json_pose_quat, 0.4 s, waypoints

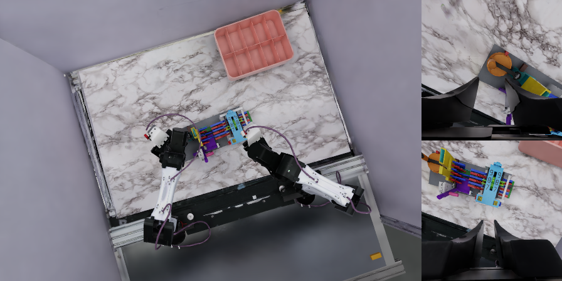R 229 -114 218, 59 24 -77, 37 -93 -1, 24. L 318 198 115, 41 28 -87, 57 -82 0, 59. Camera 228 49 1462, 5 -1 -100, -29 -96 0
{"right": {"position": [0.229, -0.114, 0.218], "rotation": [0.068, -0.923, -0.177, -0.334], "gripper": 0.024}, "left": {"position": [0.318, 0.198, 0.115], "rotation": [0.075, -0.922, -0.288, -0.247], "gripper": 0.059}}

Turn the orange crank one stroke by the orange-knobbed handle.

{"right": {"position": [0.230, -0.115, 0.217], "rotation": [0.065, -0.924, -0.177, -0.333], "gripper": 0.023}, "left": {"position": [0.321, 0.197, 0.113], "rotation": [0.072, -0.922, -0.288, -0.250], "gripper": 0.051}}
